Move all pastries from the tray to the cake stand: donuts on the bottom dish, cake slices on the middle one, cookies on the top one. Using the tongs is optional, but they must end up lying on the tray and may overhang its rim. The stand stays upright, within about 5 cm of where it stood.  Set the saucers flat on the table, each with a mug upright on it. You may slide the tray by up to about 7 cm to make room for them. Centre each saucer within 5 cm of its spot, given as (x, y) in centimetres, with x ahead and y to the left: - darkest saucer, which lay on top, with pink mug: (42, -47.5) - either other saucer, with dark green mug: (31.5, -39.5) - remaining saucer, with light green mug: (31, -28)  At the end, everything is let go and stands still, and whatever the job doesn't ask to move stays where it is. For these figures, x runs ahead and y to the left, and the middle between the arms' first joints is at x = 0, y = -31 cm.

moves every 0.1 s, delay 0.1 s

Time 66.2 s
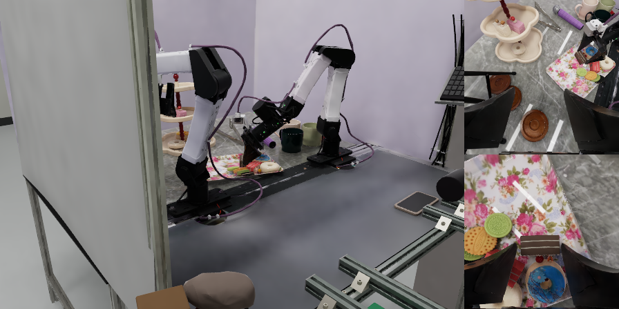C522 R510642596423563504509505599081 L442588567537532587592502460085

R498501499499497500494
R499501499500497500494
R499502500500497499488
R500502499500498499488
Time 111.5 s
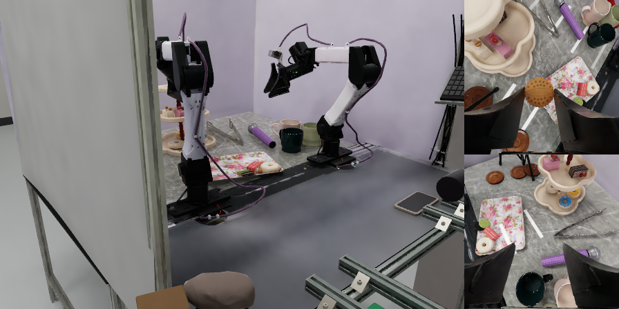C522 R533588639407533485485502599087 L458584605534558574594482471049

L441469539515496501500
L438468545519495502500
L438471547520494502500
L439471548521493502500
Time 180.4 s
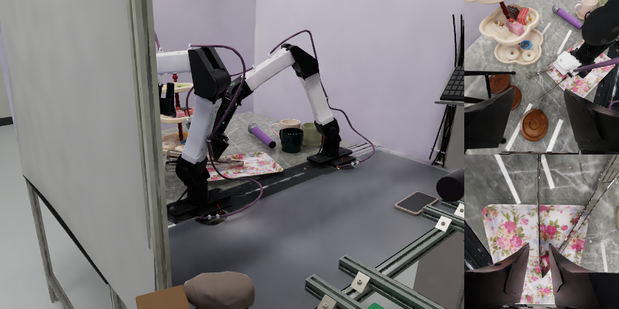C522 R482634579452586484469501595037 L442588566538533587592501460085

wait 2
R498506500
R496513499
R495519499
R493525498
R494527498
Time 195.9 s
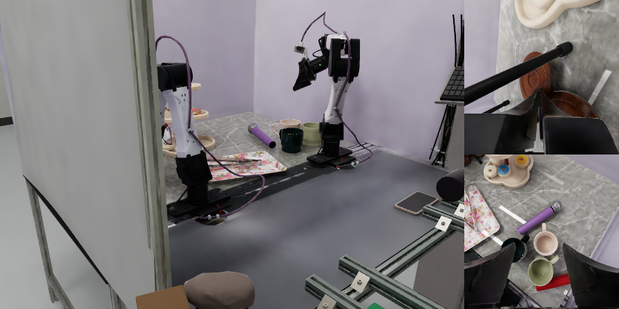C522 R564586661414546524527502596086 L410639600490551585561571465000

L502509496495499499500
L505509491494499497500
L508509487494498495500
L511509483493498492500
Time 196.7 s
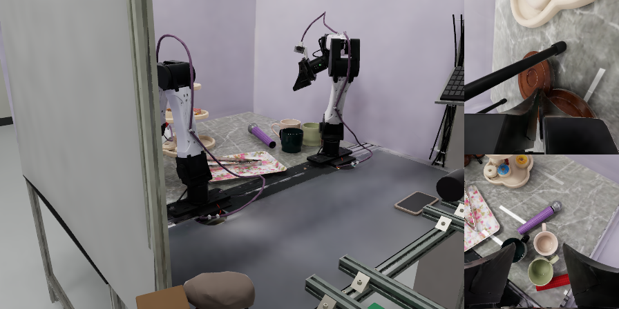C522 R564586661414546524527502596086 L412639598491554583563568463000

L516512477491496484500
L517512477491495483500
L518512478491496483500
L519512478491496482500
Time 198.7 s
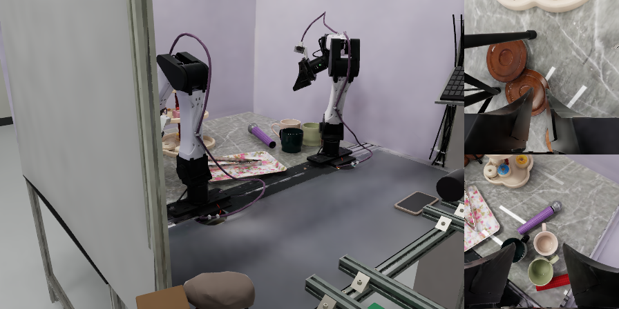C522 R564586661414546524527502596086 L423635582505569572592526469020

L512494498497498494500
L505498499497498496500
L503497500
L501496501
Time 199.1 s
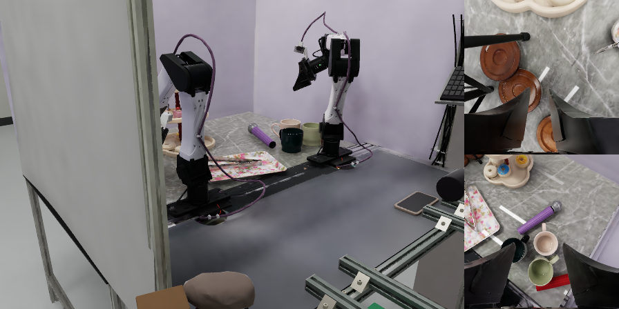C522 R564586661414546524527502596086 L428633581507570571594519472031

L501496502
L500496502
L500498501
hold
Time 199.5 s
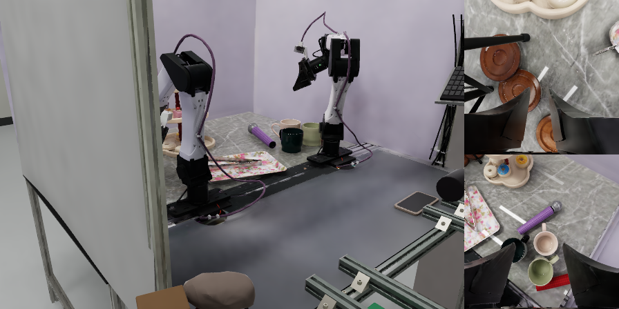C522 R564586661414546524527502596086 L428632581508571570594518472031

hold
hold
hold
L495501506501504506494
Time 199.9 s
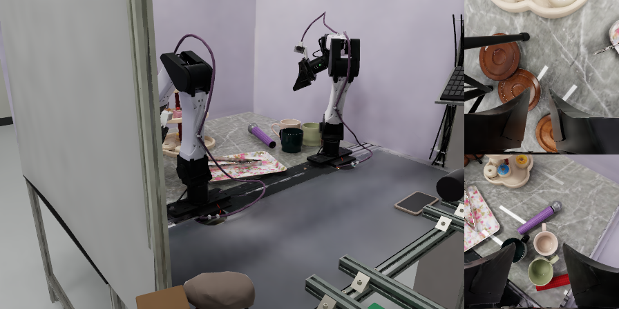C522 R564586661414546524527502596086 L428632581507571570594517472031

L490502511500507512494
L484504516500511518489
L479505520500513522493
L476507521500513524489
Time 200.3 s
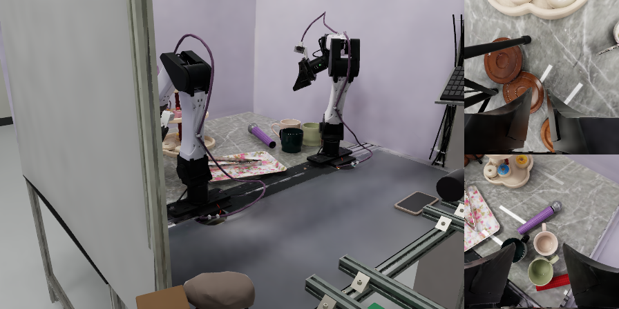C522 R564586661414546524527502596086 L427632584506572569591524467022

L475507521500514525493
L474505522500514526490
L473505522501514526494
L473504522501513525494
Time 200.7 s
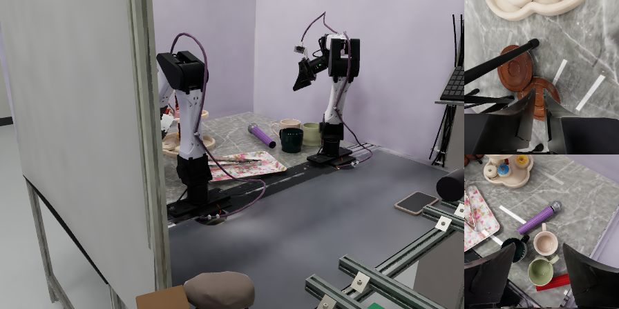C522 R564586661414546524527502596086 L422634589500574567580540456009

L474505522501512524500
L476507520501510520494
L479509519501508517500
L483511515501506512500
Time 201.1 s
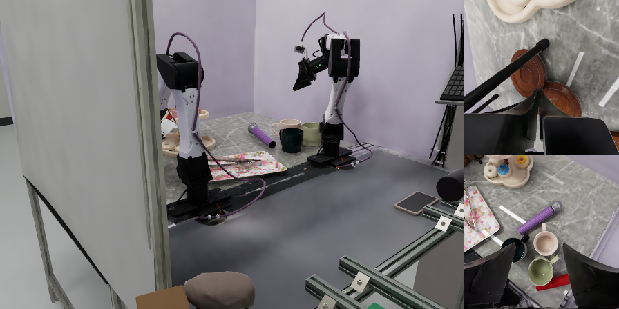C522 R564586661414546524527502596086 L417636594494574567567553448000

L486511513501504508500
L489510510502503506500
L491510508502502505500
L493507506502502504500
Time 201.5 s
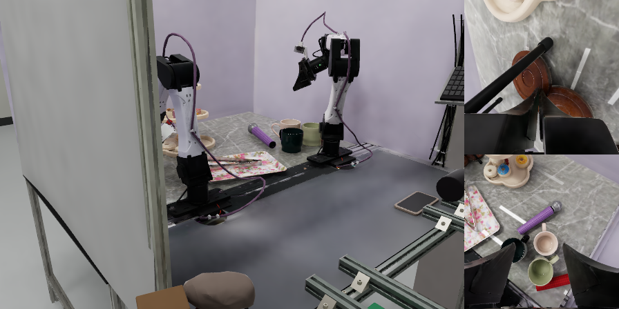C522 R564586661414546524527502596086 L414639596492574567563556446000

L494506504501501504500
L497507500501501503500
L499509498501501503500
L502512495
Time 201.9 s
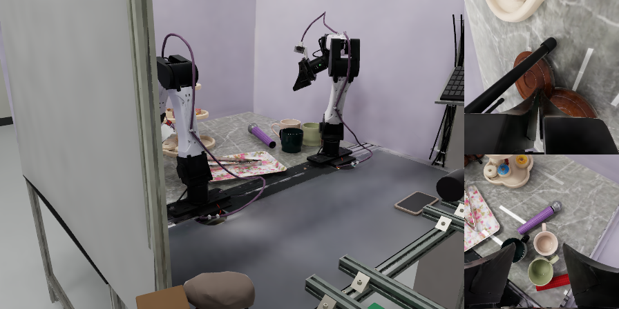C522 R564586661414546524527502596086 L413639598491572568562558447000

L505515491
L508517486
L509514484
L511512481
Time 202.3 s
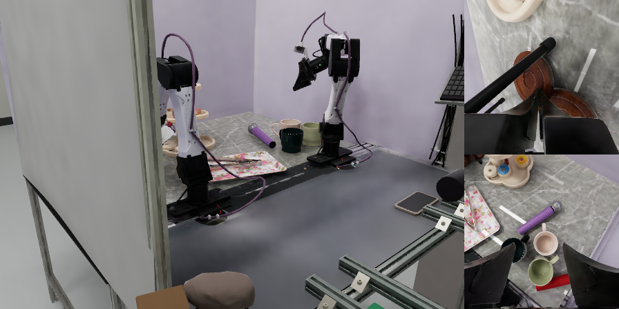C522 R564586661414546524527502596086 L413640597489571570561560448000

L514512477497501499500
L516512475496501499500
L517512474496501498500
L518513474496501498500
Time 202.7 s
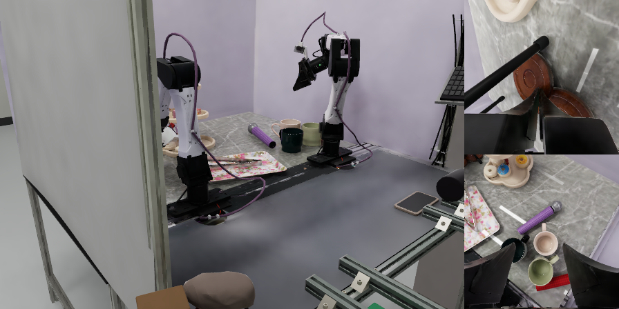C522 R564586661414546524527502596086 L416640594489570571559562448000

L518513474496501498500
L519514474496501498500
L520514474496501498500
L520515474496500497500
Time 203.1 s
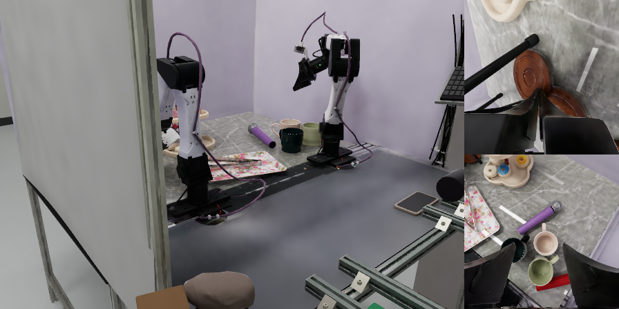C522 R564586661414546524527502596086 L418639591489570571558562448000

L520515474496500497500
L518515475496500497500
L517516476496500497500
L514516480496500497500
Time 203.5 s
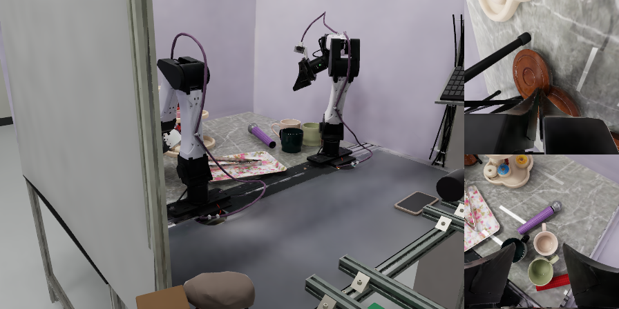C522 R564586661414546524527502596086 L422639586488569571558563448000

L511516483496500496500
L506510489496500497500
L503504494496500497500
L505498496496500496500
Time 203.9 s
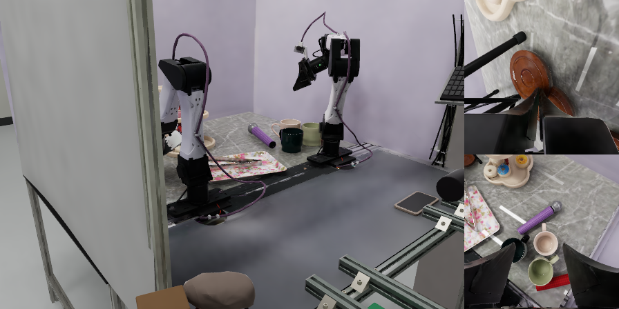C522 R564586661414546524527502596086 L423639584489570571558562448000

L504491499496500497500
L504487499497496494514
L506485499497493490507
L507490498497489486508
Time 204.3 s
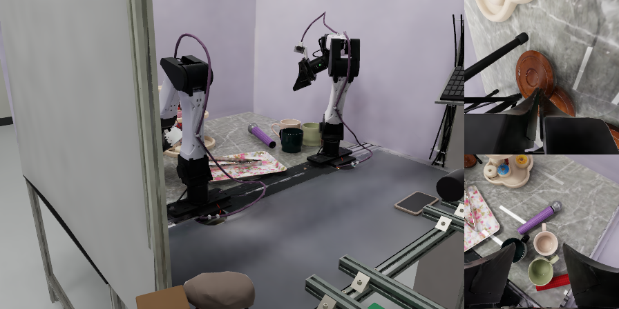C522 R564586661414546524527502596086 L424637585490572569560560446000

L507494497497487483500
L508499495496485481508
L508500495496485480506
L508500496496485480509
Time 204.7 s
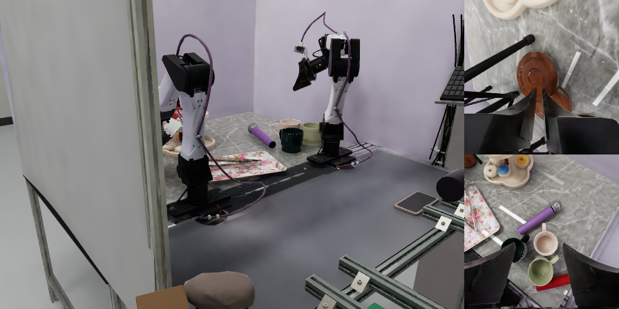C522 R564586661414546524527502596086 L425633585493574567573549453011

L508501496496486480506
L509503496496486479509
L510505496496486478506
L511506496496487478509
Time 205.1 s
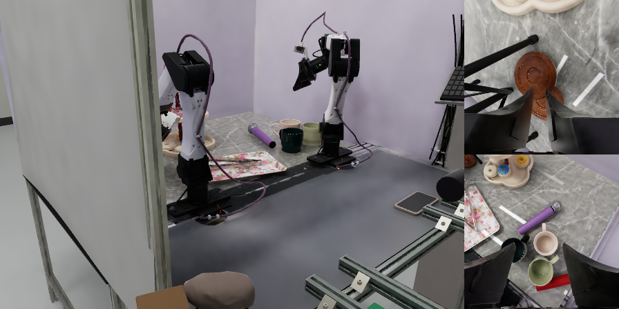C522 R564586661414546524527502596086 L425630585495576564585537464021

L510505497496487478506
L509505497497489480507
L507505496497490483500
L506507495498493487500
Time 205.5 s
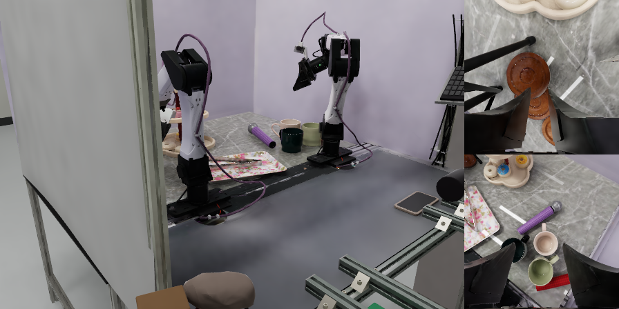C522 R564586661414546524527502596086 L427629586499578562594522473030

L505507495498495490500
L503507497499497493500
L501506498500499495500
L500506499500499496500
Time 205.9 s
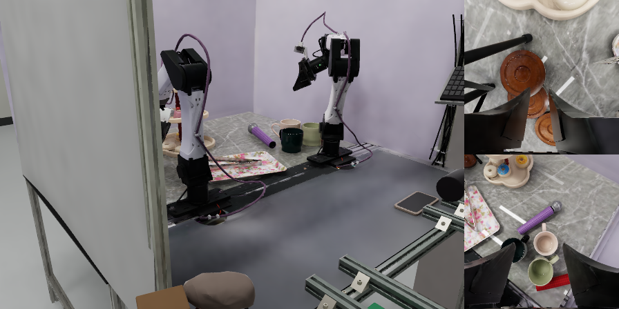C522 R564586661414546524527502596086 L428630585502579561596516477031

L500506499500500496500
L499505499500500497500
L500503500
hold
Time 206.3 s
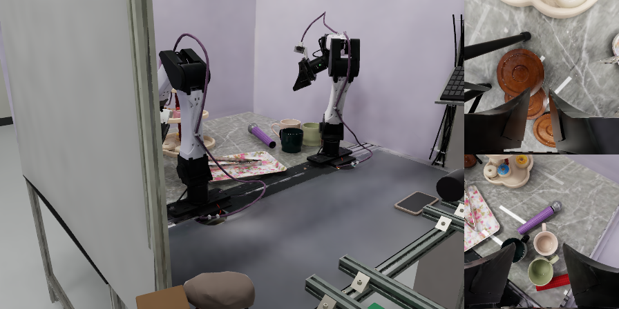C522 R564586661414546524527502596086 L428631584504580560597512478031

hold
hold
hold
hold
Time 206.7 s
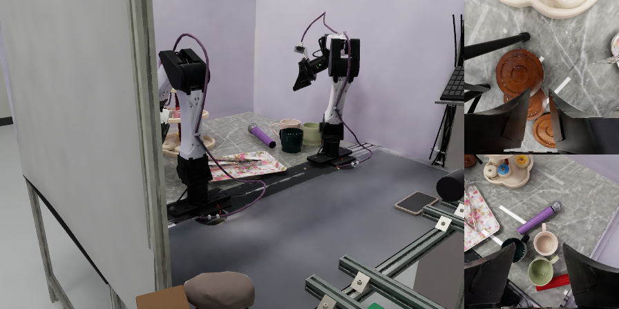C522 R564586661414546524527502596086 L429631584504579561597512478031

L500507506500501503500
L501515513499503504500
L501522515498503505500
L502527515497503505500
L500523510498502506500
L498520507499500506500
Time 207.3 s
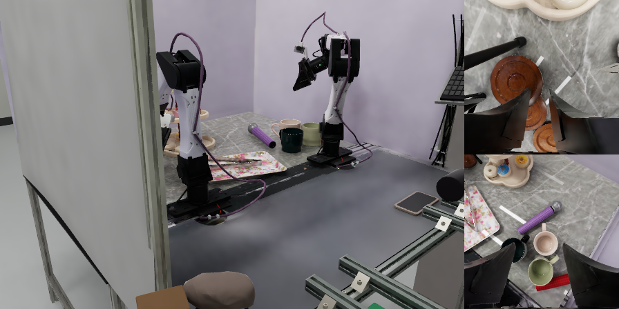C522 R564586661414546524527502596086 L429637588506580559596512474031

L498518503500500505500
L500519500499499503500
L502517496498500502500
L503513496498500502500
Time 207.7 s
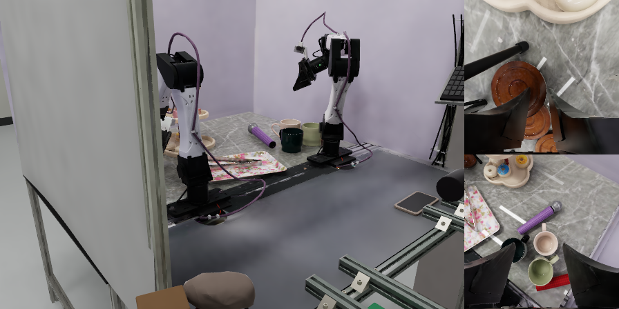C522 R564586661414546524527502596086 L428640590504580561595515474031

L503510495498500502500
L503510495498500502500
L504510494497500502500
L504510494497500501500
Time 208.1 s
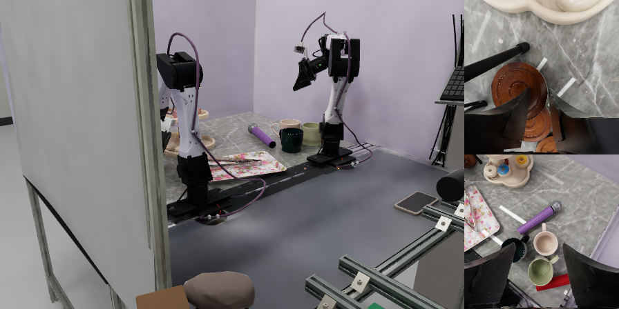C522 R564586661414546524527502596086 L428640591504579561595516474031

L504509494497500501468
L502505497498500501468
L502505497498499500479
L502505495498499500487
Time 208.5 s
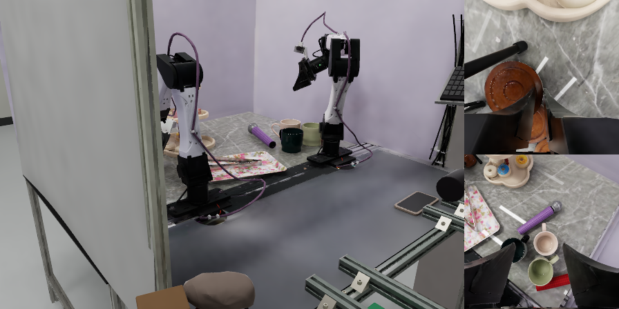C522 R564586661414546524527502596086 L428642591502579561595517474013

L502504495498499499487
L502504495498499499487
L504498492497499498490
L506492490497499498490
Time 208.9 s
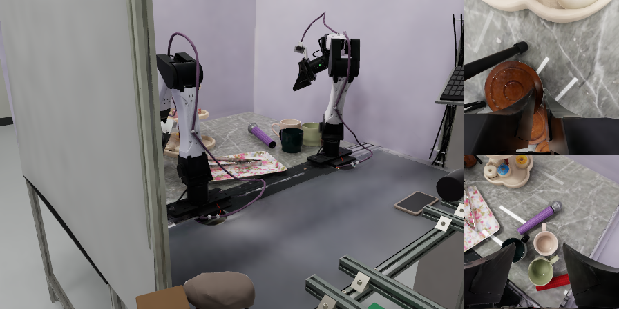C522 R564586661414546524527502596086 L428642591502579561595518474013

L511484486497499498490
L517476482497499498490
L522469482
L523462486
L519465491
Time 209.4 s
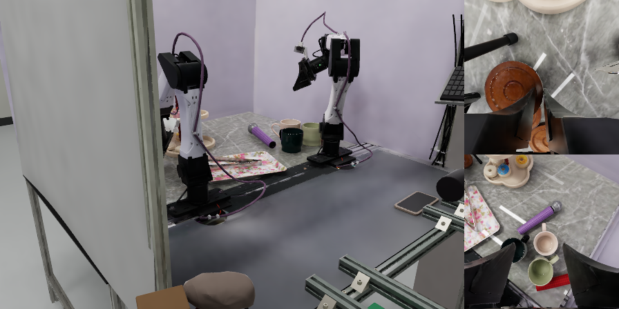C522 R564586661414546524527502596086 L432639586503582557595515474013

L515471492
L509482494
L505489496
L502491499
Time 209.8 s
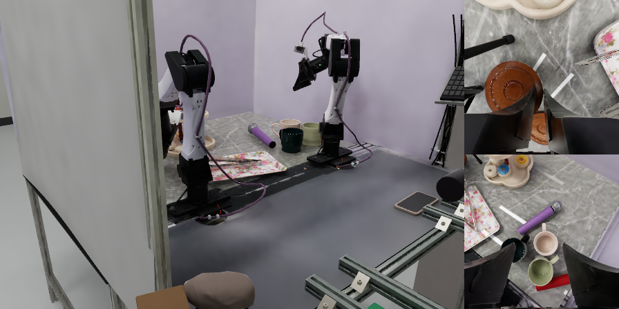C522 R564586661414546524527502596086 L437632584503582557595516474013

L501490501
L500489503503500501490
L500488504504500501490
L500489504504500501490
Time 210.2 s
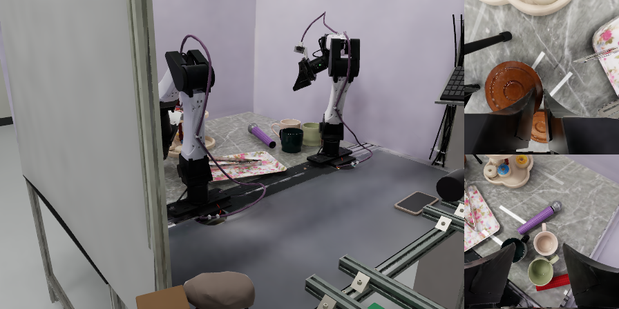C522 R564586661414546524527502596086 L437632583503583556595514474013

L499490504503500501490
L500494503
L500498502
L500498502
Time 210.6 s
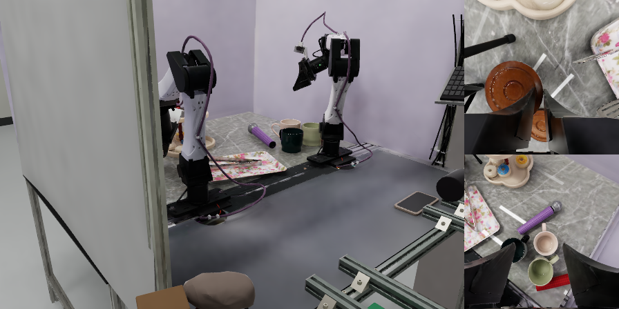C522 R564586661414546524527502596086 L437630583502581558595516475013

L499498503
L499498503
L499498503
L499498503
L499498503
L499498502
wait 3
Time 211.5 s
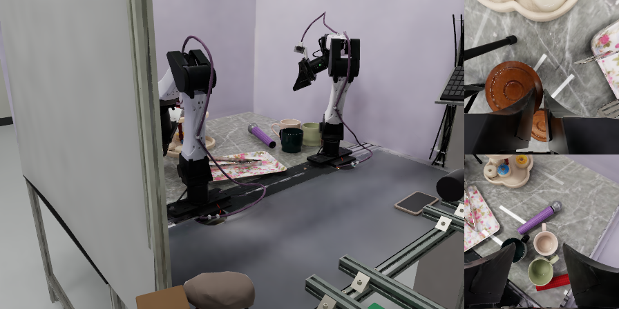C522 R564586661414546524527502596086 L437629583502581559595517475013

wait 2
L502486492
L504471484
L522466503502497499490
L540467526504496499490
L553484550504496499490
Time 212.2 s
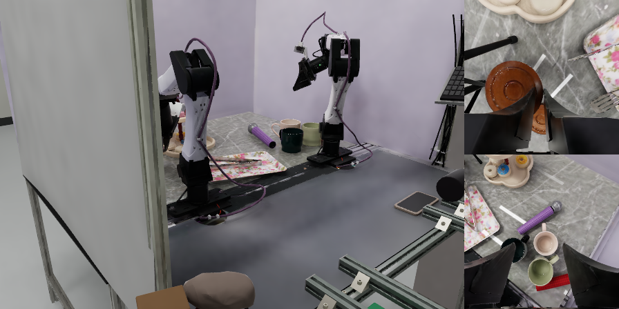C522 R564586661414546524527502596086 L440622584503580560595516474013

L557501561502496498490
L549512565502493500490
L543513568504491501490
L542508573507491502490
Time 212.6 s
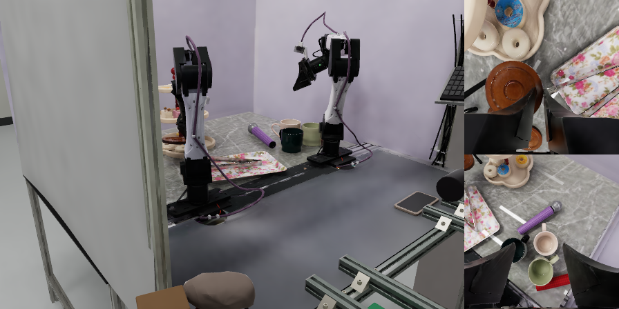C522 R564586661414546524527502596086 L460622598509580559594513468013

L542503577509492502490
L543501579510492503490
L543502578510492503490
L544504576509492502490
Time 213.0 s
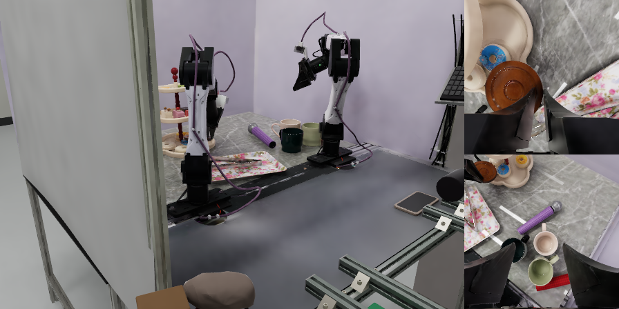C522 R564586661414546524527502596086 L480627622509579561594513468013

L544505575508492502490
L543506573507492502490
L542507568506493502490
L537510557504493502490
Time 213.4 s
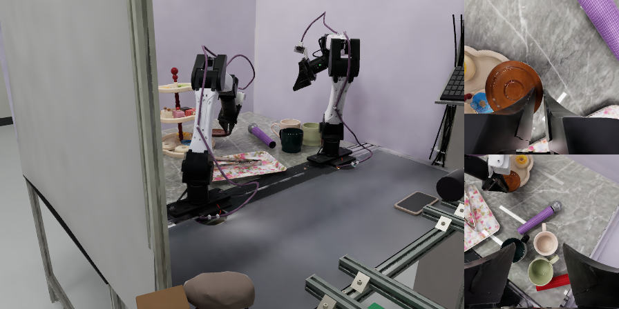C522 R564586661414546524527502596086 L497629646509574567594515470013

L531512549502493503490
L522514538501493503490
L516514531501493503490
L507519518500494504490
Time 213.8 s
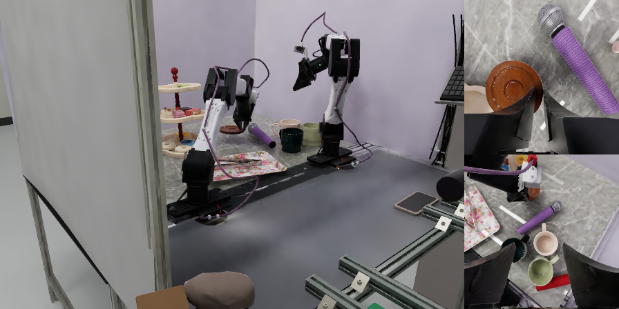C522 R564586661414546524527502596086 L511632663510571570595515472013

L501521512500494504490
L495522505500495504490
L493521503500495503490
L493513503501496503490
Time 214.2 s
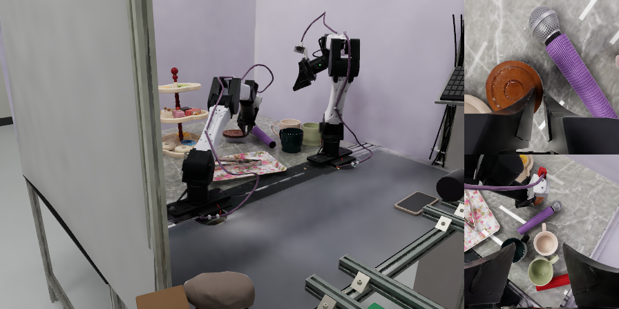C522 R564586661414546524527502596086 L514638667508572569595515473013

L493509504502496503490
L493508504502496503490
L493507504502496503490
L493507504502496503490
L493507504502496503490
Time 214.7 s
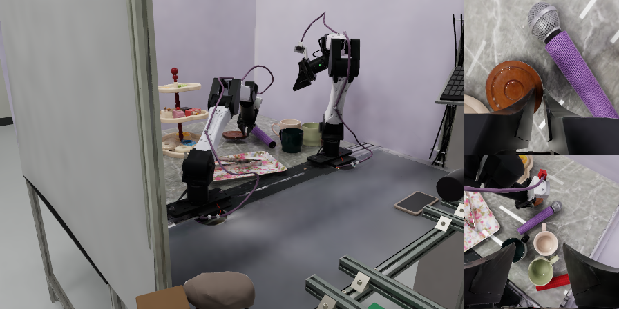C522 R564586661414546524527502596086 L514639666508572569595515473013

L493506503502496503490
L495505502501497502490
L497504500
L499503499
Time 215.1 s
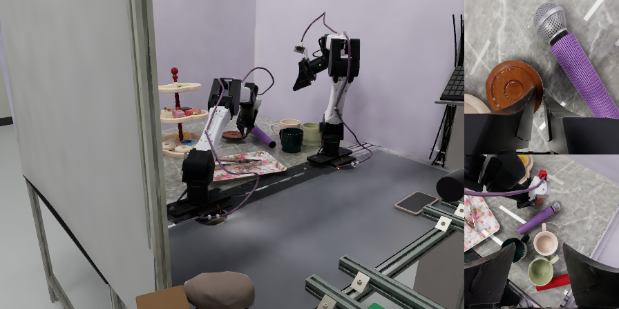C522 R564586661414546524527502596087 L513640668504571570596518476013

L500502499
hold
hold
hold
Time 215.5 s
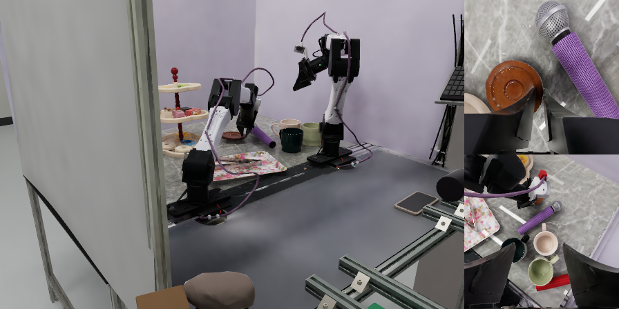C522 R564586661414546524527502596087 L512640668503571571596518477013

L501503499
L500506499
L501509499
L501510499
L501507500
L501503501
L501501501501501499516
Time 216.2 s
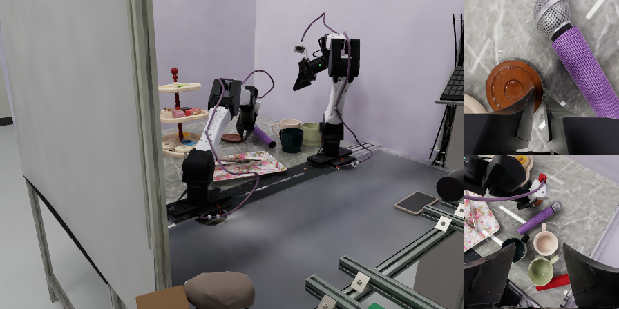C522 R564586661414546524527502596087 L512643667503571570596518477013

L501501501501501500516
L501501501500501500515
hold
L501498501
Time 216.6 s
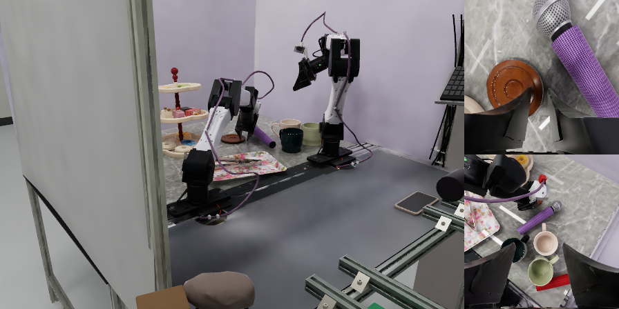C522 R564586661414546524527502596087 L512644667503571570596518477027

L501498501
L501498501
L501498501
L501498501
L501498500
hold
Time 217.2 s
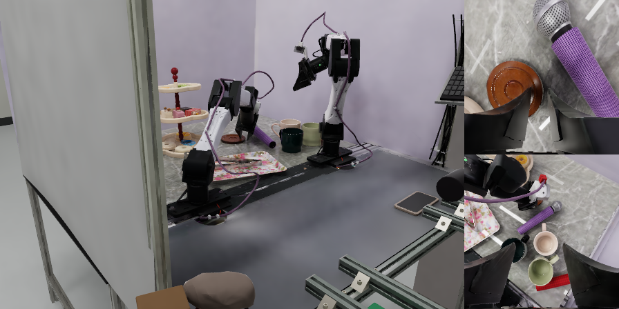C522 R564586661414546524527502596087 L512643668503571571596518477027

hold
hold
hold
hold
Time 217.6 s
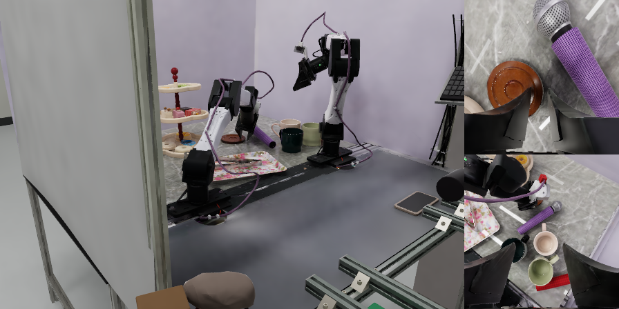C522 R564586661414546524527502596087 L512643667503571570596518477027

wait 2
L500486500
L500473500
L488466490502500499500
L475465479504499499500
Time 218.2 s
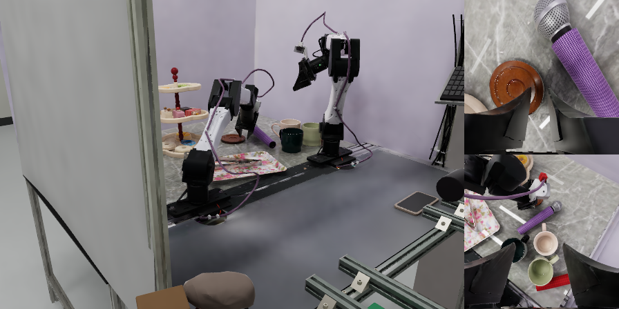C522 R564586661414546524527502596087 L512641667503571570595518477027

L455475457502499499500
L443467451505499499500
L433462452508498498500
L429465452508498498500
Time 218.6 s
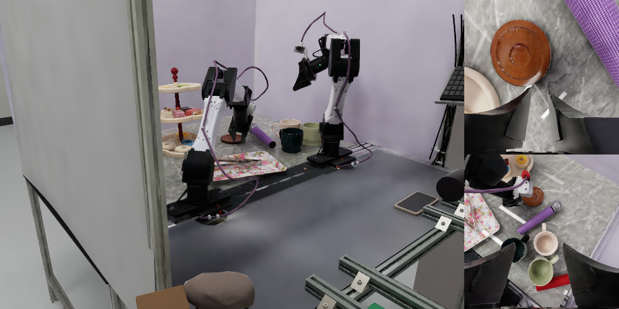C522 R564586661414546524527502596087 L502641650503577564595518474027

L432472451508499499500
L437479447506501499500
L439482446506502500500
L440482446505503500500
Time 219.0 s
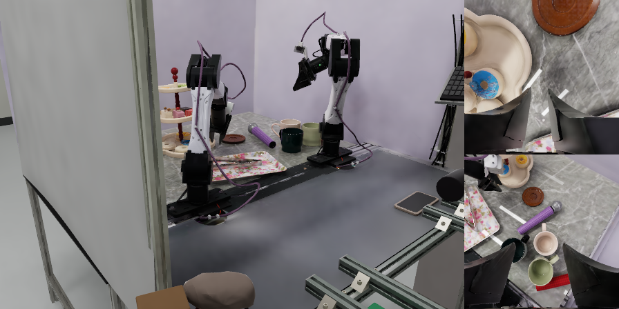C522 R564586661414546524527502596087 L480636632501577564596518477027

L440482445506504500500
L440484444505504500500
L441487442504505501500
L442490440503506501500
